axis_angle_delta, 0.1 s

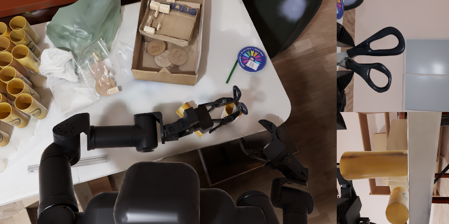R 322 -314 97, 77 64 1, -64 77 0, 94. L 373 -257 174, 34 -94 4, -94 -34 0, 38. Camera 59 -22 1138, 30 -1 -95, -3 -100 0

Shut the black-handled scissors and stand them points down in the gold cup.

right position: 0.0 0.0 0.0; rotation: 0.55 0.62 -0.56 0.1; gripper: 9.4
left position: 0.0 0.0 -0.7; rotation: -0.30 -0.13 -0.94 0.1; gripper: 0.0
